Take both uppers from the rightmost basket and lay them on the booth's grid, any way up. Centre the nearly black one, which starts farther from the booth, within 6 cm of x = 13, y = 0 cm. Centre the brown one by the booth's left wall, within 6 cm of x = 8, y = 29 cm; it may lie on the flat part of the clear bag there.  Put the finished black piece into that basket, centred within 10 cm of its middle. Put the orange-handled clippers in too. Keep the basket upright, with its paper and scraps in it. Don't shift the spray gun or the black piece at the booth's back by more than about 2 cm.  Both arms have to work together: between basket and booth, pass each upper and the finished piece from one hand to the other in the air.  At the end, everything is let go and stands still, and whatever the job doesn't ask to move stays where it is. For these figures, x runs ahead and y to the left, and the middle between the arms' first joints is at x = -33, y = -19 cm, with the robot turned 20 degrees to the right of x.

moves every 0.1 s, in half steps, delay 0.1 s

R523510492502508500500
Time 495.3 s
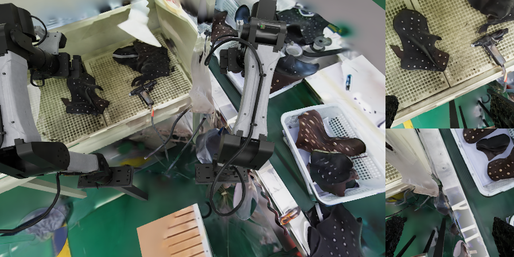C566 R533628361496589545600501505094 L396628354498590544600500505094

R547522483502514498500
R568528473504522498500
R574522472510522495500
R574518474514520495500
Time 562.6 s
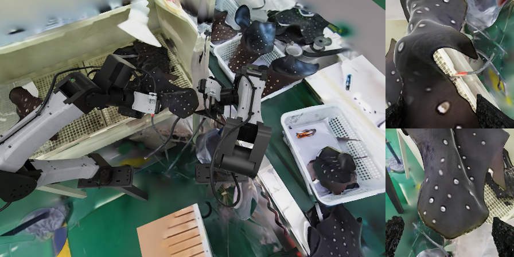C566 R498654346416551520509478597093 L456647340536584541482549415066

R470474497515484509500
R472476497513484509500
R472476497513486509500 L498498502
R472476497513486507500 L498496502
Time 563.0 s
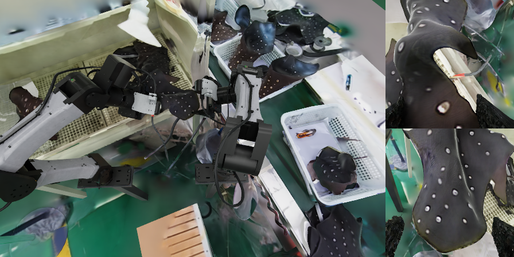C566 R495654346415551515502475597093 L456647339537584539481548414066

R478474496513488507500
R484474498511492509500
R490476499509496509500
R490478497507496509500
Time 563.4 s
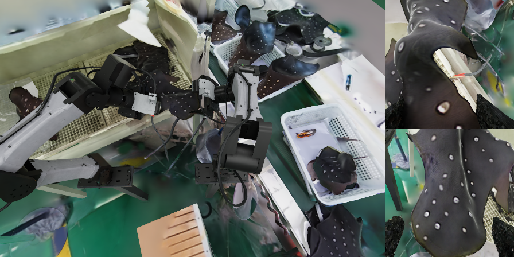C566 R493654346415551513497472596093 L456647339537584539481548414066

R490478497507496509500
R490478497505496510500
R490480497505498508500
R491484495501498508500
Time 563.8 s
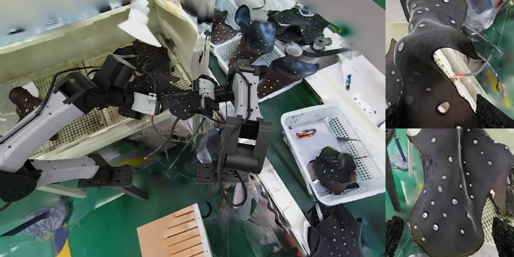C566 R493653346414549513497470595093 L456647339537584540481548415066

R495490494
R497494494
R499496494
R499500494
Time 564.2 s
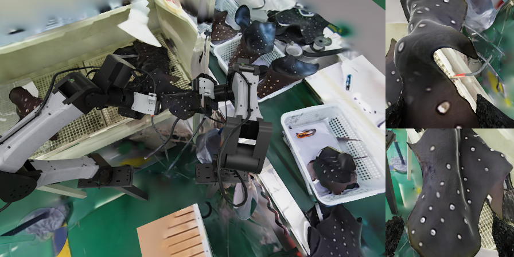C566 R492651346412547513497468595093 L456647339537584540481549415066

R500500496
hold
hold
hold
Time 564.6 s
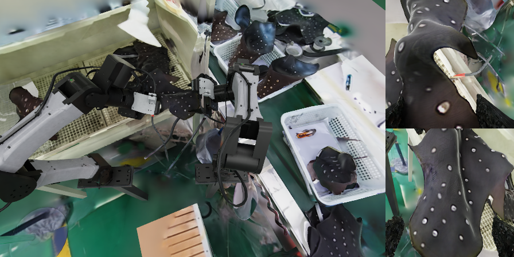C566 R492651346412546512497469595093 L456647339537584540481549415066

R478508498496500502500
R455516496495498507500
R437526496495498511500
R438530504495502511500
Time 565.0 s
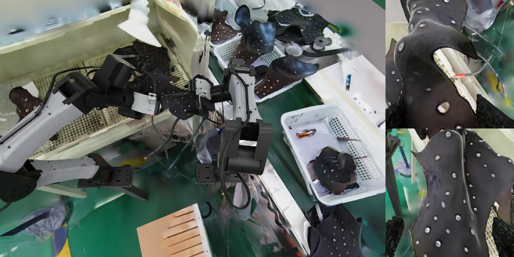C566 R487652344411545508494472596093 L456647339537584540481549415066

R457522516499506508500
R464514526503508506500
R469512527507508505500
R468514523506506503500
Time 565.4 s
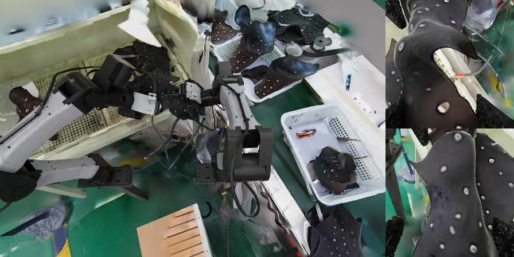C566 R479655342410543505495476597093 L456647339537584540481549415066

R478510522506506503500
R484510524508506501500
R486512522508506499500
R484514518508506499500
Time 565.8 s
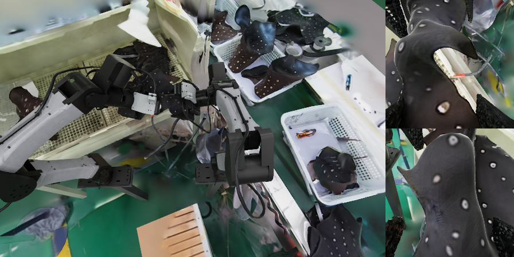C566 R475656343409541505495477597093 L456647339537584540481549415066

R484516518508506497500
R486516518510506497500
R488514519512508497500
R492514519510508495500
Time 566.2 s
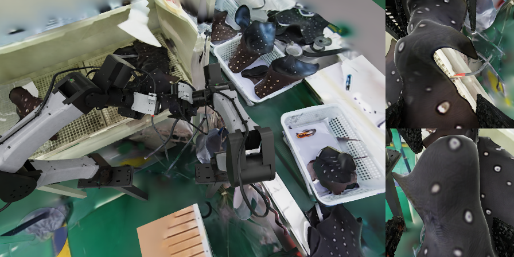C566 R472657343408540504495478597093 L456647339536584540481549415066

R498514518510508495500
R500512518510508495500 L506498499
R502514518510506495500 L506498499
R502514516510506495500 L506498499
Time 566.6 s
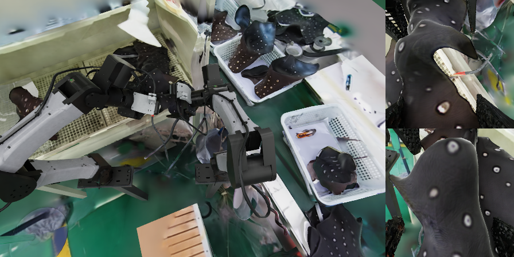C566 R472657344408539505496477597093 L456647339536584540481549415066

R502514516510506495500 L504500500
R503512514508506495500 L504498500
R503512514506506495500 L504498500
R503510512504506496460 L504500500
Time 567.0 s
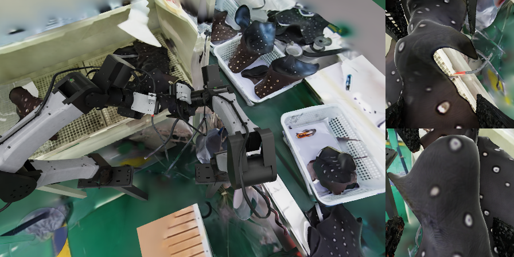C566 R471658344408539507496474597093 L455647339535584540481549415066

R503508508502504496460 L504498500
R502504500498500498460 L502498504
R502506498500500498460 L504498504
R502506498500500498460 L504498504
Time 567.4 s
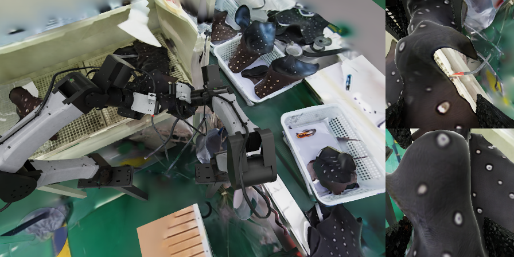C566 R471658346409540509498473596075 L455647339536585539482548414066

R504506498498500498460 L504498502
R504506498498500498460 L504498502
R502506498498500498460 L504498502
R502506498500500498460 L504498502
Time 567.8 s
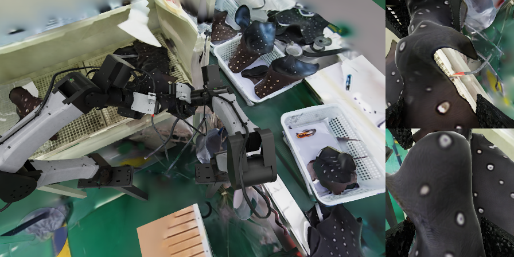C566 R471658346409540509498473596069 L455647339536584540482548414066

R502506500
R502506500 L504498502
R502506498
R502506498
R502504500
R502504500
R500504498
R500504498
hold
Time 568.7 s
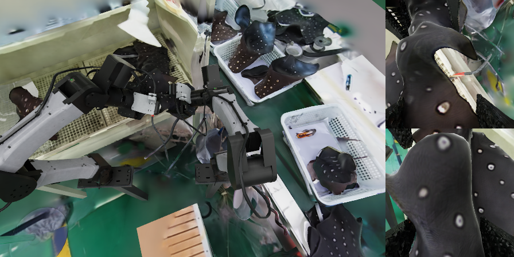C566 R471658346409540509498473596067 L456647339536584540481548414066

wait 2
L500498502502498498528
L500498502502498498528
L498500502500498500525
R492476503501496508490 L485512489493498507500
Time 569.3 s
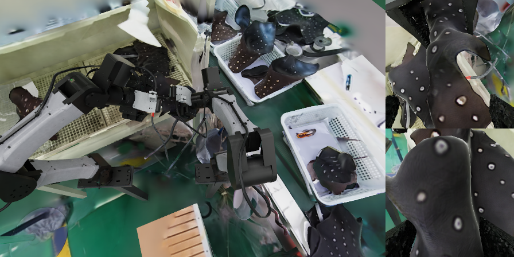C566 R473662345411545510498475597066 L458645341539582542483552416092

R488466505505494512490 L480520484489498509500
R488466505505494512490 L480522484489498511500
R488464505505494514490 L480522484489498511500
R490466505505496512490 L473498473491498509500
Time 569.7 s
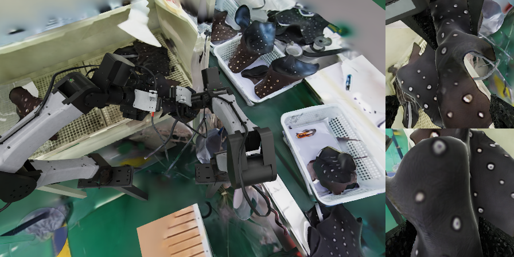C566 R473662345412546510498476597065 L458645341540581543483553417093

R492476503503496510490 L464470465493498507500
R503474490500506500490 L458444460494496503500
R514470477495516492490 L455430456496494500500
R519468470495522486490 L457446456492494501500
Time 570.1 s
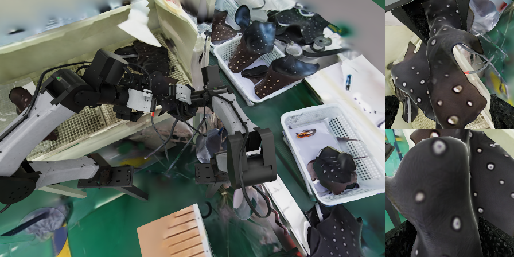C566 R472659345410542509498475597065 L455638337539582543483552416093

R532470463488532479490 L460474464485484493500
R544478457479542474490 L461494474478472486500
R560486460473552473490 L466508483474464477500
R573490463471558473490 L477512488473462471500
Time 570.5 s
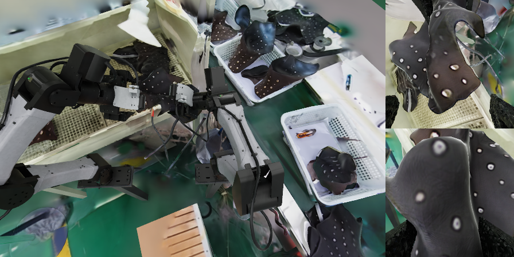C566 R475649339413545520508474596064 L449631334540580544492551414093

R582500474469562475490 L483516492473460467500
R591508481468564477490 L489524493471462467500
R599514488470566483490 L492526497472460465500
R601516490473564487490 L496522500474460462500
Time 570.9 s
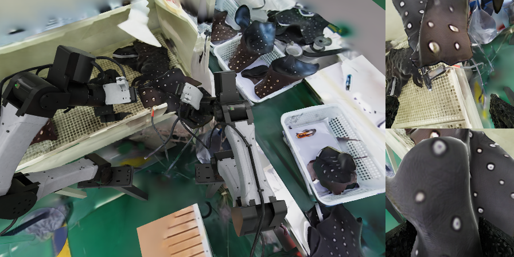C566 R485644335424553537531481593064 L444631333543579544516542411093

R604516492475562490490 L496518504476460460500
R600514492477558492490 L499512508478460460500
R596516492479552496490 L499512510478462458500
R589516489482544502490 L501514510478462458500
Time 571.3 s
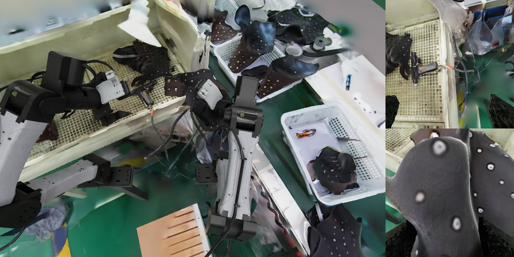C566 R502643336442558557562487577064 L441633332546576546540528413093

R553516487486524503490 L503512510483474468500
R547516489486520505490 L505510508483476470500
R547514491489520509490 L503508510483474468500
R546510493493522507490 L503510510485476473500
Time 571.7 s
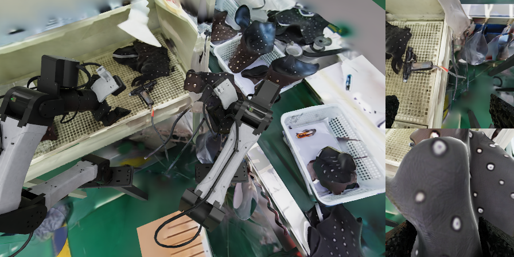C566 R515644337454561564578493562064 L440634332550573547557514419093

R552512497491524509490 L501512508483474472467
R552512497491524511490 L501512510483472468467
R546510497493522511490 L499512510485476473481
R550512499491524513490 L499512510483476472500
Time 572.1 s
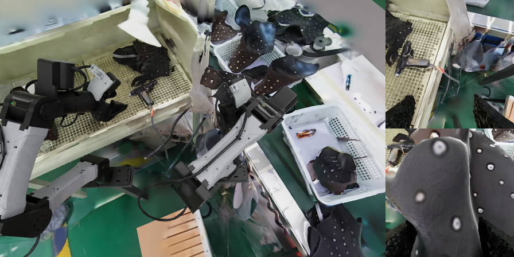C566 R527645339464561570588498547064 L438634333551570549568501427061

R553512503493526515490 L499510510483474468500
R546510501493524513490 L499512510485478471500
R557512504493528515490 L501512508483476472500
R565510508493534515490 L501510510483476468500
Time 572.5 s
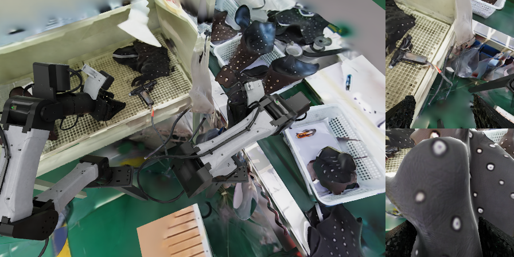C566 R535647340469561573593504536064 L437635333553568551576489436060

R559508508495530513490 L499512510485478473500
R567510511495534515490 L497514510483476472500
R576512512494538517490 L499512510483474468500
R567510509495534513490 L497512510485478471500
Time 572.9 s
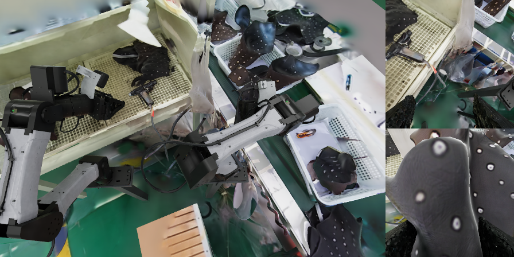C566 R545648341476561576597513520064 L435636333554565553581475448060

R573512511493536515490 L497512510483476470500
R581514510493538515490 L497512510483474468500
R571510505493534513490 L499512510485478473500
R579514504491538513490 L497514510483478472500
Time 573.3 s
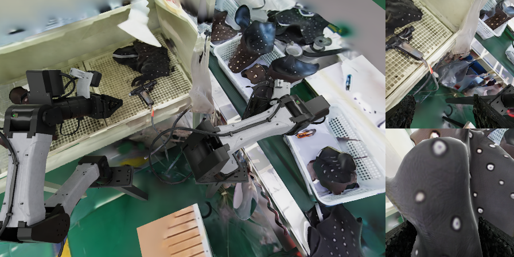C566 R555650344483560578597523503064 L434637333555562556584461461060

R585516506489540513490 L495512511483476468500
R575516503489536511490 L495514511485478471500
R585520502489540511490 L497514508483476470500
R590520499487544513490 L497512508483476468500
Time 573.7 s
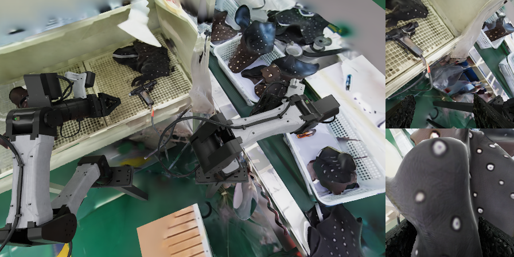C566 R565651346490560579594532488064 L432638334555560558582449475060

R580518498489538509490 L495510511485480473500
R586520497487540511490 L493514511483476472500
R594520495487544513490 L495514511483476468500
R582518494489538509490 L497514508485478471500
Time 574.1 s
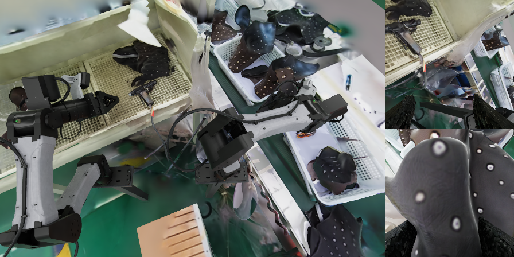C566 R574653347496562579588539474064 L431638334555558560579440487060

R588520491487542509490 L495514509483476470500
R592520491487544511490 L493512511483474468500
R582516492487538509490 L493514511485478473500
R591520489487542509490 L493516511483478472500
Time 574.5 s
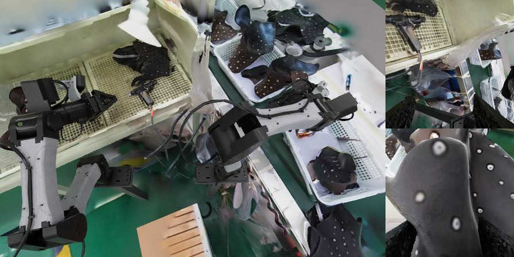C566 R586656348504565576577546457064 L429639335554556563570429504060

R595522486485546512490 L493516509483476468500
R581518486487540507490 L493514509485480473500
R589520483487544509490 L493514509485476471500
R593522481485548512490 L493514509483474468500
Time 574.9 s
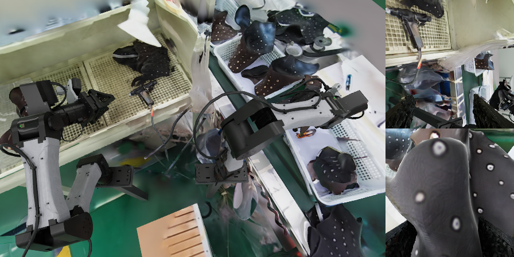C566 R596658348510568573565551444064 L428641335552555565560422518060

R583516482487540507490 L493516509485478473500
R588522479485544510490 L491516511483476472500
R592522475483548512490 L491516511483474468500
R580518478485540508490 L493516509487478473500
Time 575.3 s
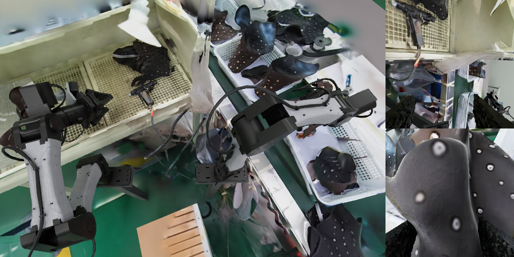C566 R606660348515571569550554433064 L426642336551554567548418531060

R584528471485542510490 L491518509485476471500
R587536467483546512490 L491518509485474469500
R577530470485540510490 L491516511487478473500
R563554466484534506490 L489516509485476471500
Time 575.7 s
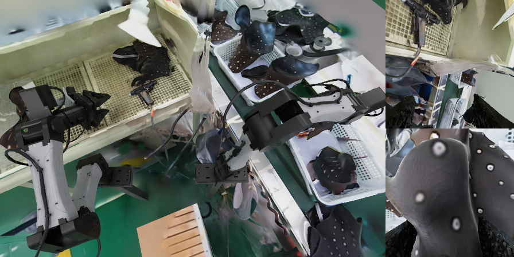C566 R615662347520574564537555425064 L425643336549553569535416541060

R549570465486528503490 L489516509485472469500
R541562468486522499490 L491516509487478475500
R531586467486518499490 L491520509487474473500
R523598466488514499490 L485522512485470469500
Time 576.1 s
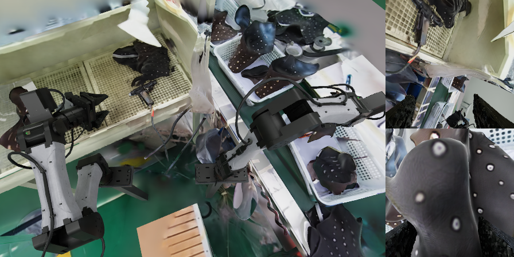C566 R622668345523576560525555420064 L424644336547552571517416551060

R519586468488512497490 L485522510487474475500
R521586468487512495490 L483520512488474477500
R521576472489510493490 L485518512490476479500
R519576470489510493490 L485520510490476481500
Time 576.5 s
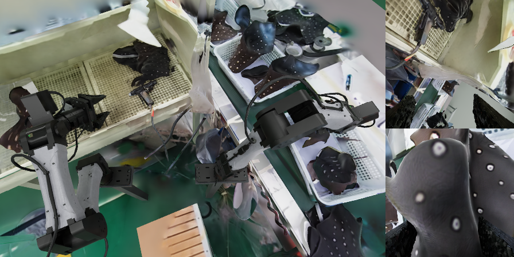C566 R623679344523577559523555419064 L423645337545551573501418557060

R517562472489508495490 L485520510493480487500
R515556472489508495490 L487518509495486492500
R516550474489508493490 L487516509496490496500
R512554475489508495490 L487516509498492498500
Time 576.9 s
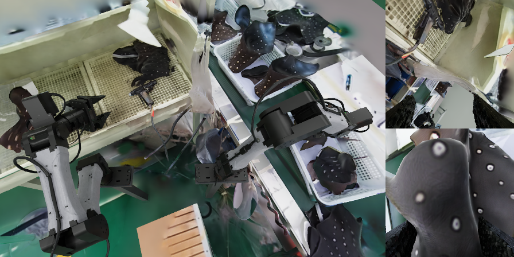C566 R624685343524577559522555419064 L422646337544550575492420559060

R507554473490506497490 L487516509498492500500
R509550473490506497490 L489516509498494500500
R508546475490506497490 L491512507
R506546475490506497490 L492506505
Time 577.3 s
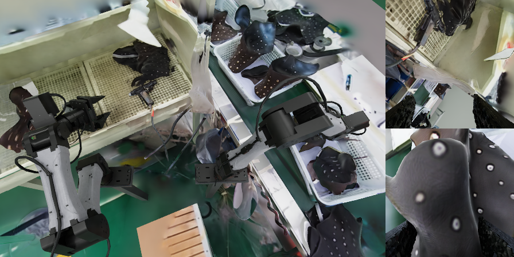C566 R624689342525577559522555419064 L421647337542551575490420560060

R504546478490506497490 L494504505
R502544476490504497490 L498504502
R504538478490504497490
R504534478490504497490
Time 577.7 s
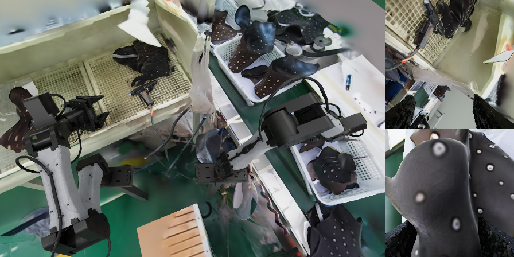C566 R625692342525577559522555419064 L421648338541551576490420559060

R502530480490504497490
R502530478490504497490
R500530478490504499490
R500530478490504499490
